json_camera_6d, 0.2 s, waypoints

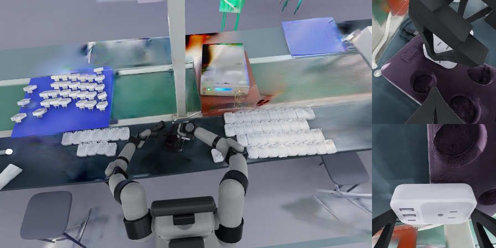R -10 55 1372, 11 20 97, -96 -22 15, 89. L -107 63 1376, 84 4 54, 30 80 -51, 0. Camera 1255, -2 -54 -84
{"right": {"position": [-0.010, 0.055, 1.372], "rotation": [-0.249, 0.954, -0.166, -0.962, -0.224, 0.154], "gripper": 0.089}, "left": {"position": [-0.107, 0.063, 1.376], "rotation": [0.458, -0.592, -0.663, 0.296, 0.805, -0.515], "gripper": 0.000}}

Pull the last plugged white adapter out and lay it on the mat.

{"right": {"position": [-0.010, 0.058, 1.375], "rotation": [-0.243, 0.955, -0.172, -0.964, -0.218, 0.153], "gripper": 0.090}, "left": {"position": [-0.107, 0.066, 1.378], "rotation": [0.458, -0.593, -0.662, 0.295, 0.804, -0.516], "gripper": 0.000}}
